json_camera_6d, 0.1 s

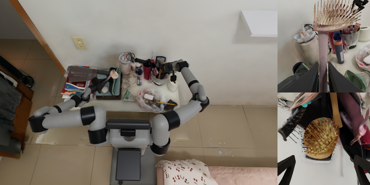R 217 -202 1231, -26 -14 95, -94 24 -22, 90. L -231 -87 1109, 73 -53 43, 64 76 -13, 15. Camera 1235, 1 -47 -88
{"right": {"position": [0.217, -0.202, 1.231], "rotation": [0.199, 0.960, 0.198, -0.944, 0.242, -0.223], "gripper": 0.090}, "left": {"position": [-0.231, -0.087, 1.109], "rotation": [0.259, -0.372, -0.891, 0.637, 0.759, -0.132], "gripper": 0.015}}

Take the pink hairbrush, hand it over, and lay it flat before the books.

{"right": {"position": [0.221, -0.203, 1.235], "rotation": [0.211, 0.955, 0.207, -0.942, 0.255, -0.217], "gripper": 0.090}, "left": {"position": [-0.231, -0.087, 1.109], "rotation": [0.258, -0.372, -0.892, 0.637, 0.759, -0.132], "gripper": 0.000}}
